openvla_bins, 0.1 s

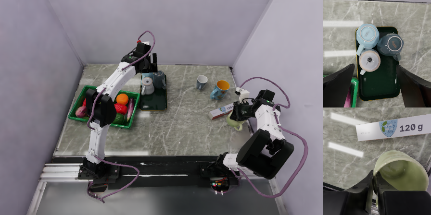R 387 47 840, -28 -2 96, 95 -18 27, 8. L -86 -226 908, 10 -28 95, 99 -2 -11, 88. Camera 863, 2 -51 -86

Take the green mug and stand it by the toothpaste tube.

129 129 129 129 129 128 0 128 127 128 129 127 129 255
